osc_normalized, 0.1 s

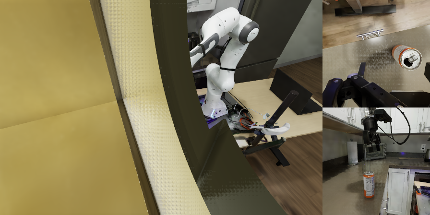R 391 123 427, -20 2 -98, 7 100 1, 88. Camera 581 812 1088, -15 -69 -71, -98 21 0

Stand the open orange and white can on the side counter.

[-0.008, 0.020, -0.012, 0.011, -0.063, 0.059, -1.00]
